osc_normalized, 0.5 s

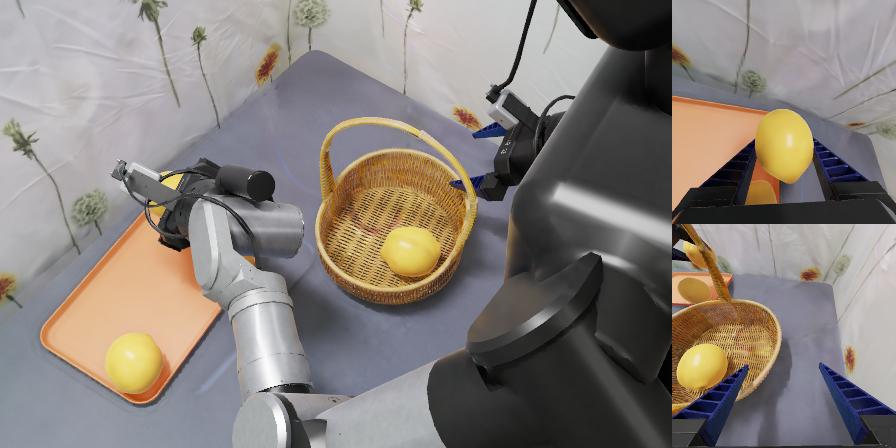R 238 -229 103, 80 10 -59, 13 -99 1, 103. L 569 83 112, 77 -22 -60, 7 -91 42, 68. Camera 42 450 968, 29 -45 -84, -84 -55 0

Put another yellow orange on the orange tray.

[0.000, 0.000, 0.000, 0.000, 0.000, 0.000, -1.00, 0.186, 0.055, -0.200, -0.029, -0.051, 0.125, -0.12]
